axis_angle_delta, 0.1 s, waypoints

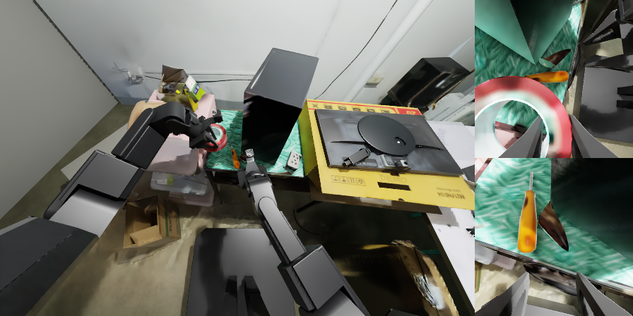R 474 -19 67, 68 12 -72, 21 -98 4, 46. L 533 108 172, 5 -56 -83, -99 -16 5, 26. Base. Camera 218 27 626, 49 0 -87, 1 -100 1

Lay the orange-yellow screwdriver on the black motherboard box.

right position: 3.0 3.5 1.0; rotation: 0.90 0.34 0.28 2.7; gripper: 4.6
left position: 5.0 0.0 11.0; rotation: -0.66 -0.14 -0.74 2.5; gripper: 0.0
base: -0.1 0.0 -0.1
